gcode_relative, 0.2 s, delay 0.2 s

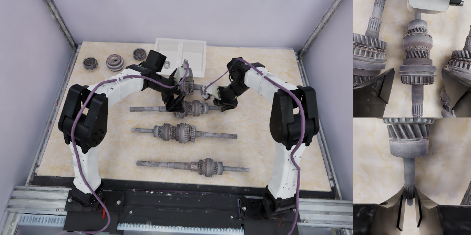R 400 -159 25, -4 44 -90, 99 13 2, 17. L 387 17 93, 5 -79 -61, -97 -19 17, 90. Camera -81 16 840, 46 2 -89, 4 -100 0

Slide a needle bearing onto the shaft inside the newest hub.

T1 G91 G1 X0.2 Y0.7 Z0.9 A-0.9 B-0.2 C0.1 S0.0
T2 G91 G1 X16.7 Y24.0 Z0.9 A1.7 B-0.2 C2.6 S90.8
